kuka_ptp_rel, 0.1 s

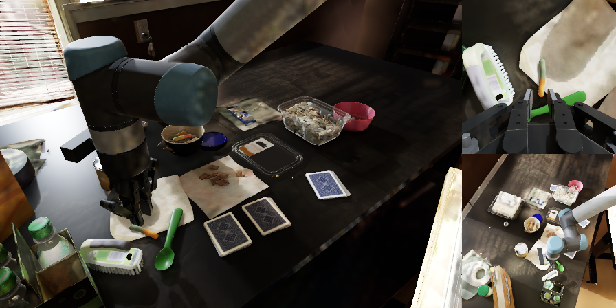R joints -165 -58 98 -130 -90 0, 565 293 71, -1 0 -100, 26 -97 0, 21. Camera 190 499 473, 50 -64 -58, -80 -60 -3

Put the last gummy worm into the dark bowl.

PTP_REL {A1 -0.11, A2 1.16, A3 -0.12, A4 -1.21, A5 0.10, A6 0.24}
GRIP(21.2)
